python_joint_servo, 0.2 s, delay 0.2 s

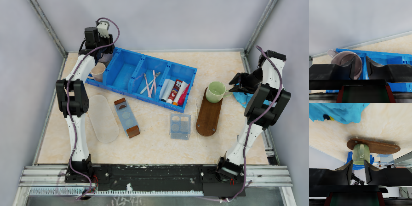R joints -24 121 108 -78 -18 74, 394 -391 127, 10 29 -95, -99 16 -5, 39. L joints -3 133 117 -9 10 4, 658 243 164, 88 -22 -42, -24 -97 1, 35. Camera -159 -26 964, 49 2 -87, 0 -100 -3
right.servo_j([-0.423, 2.105, 1.888, -1.368, -0.308, 1.294])
right.gripper.move(0.039)
left.servo_j([-0.044, 2.325, 2.046, -0.154, 0.174, 0.073])
left.gripper.move(0.035)

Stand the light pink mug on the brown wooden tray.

right.servo_j([-0.397, 2.043, 2.002, -1.535, -0.174, 1.160])
left.servo_j([-0.057, 2.348, 2.136, -0.290, 0.094, 0.027])
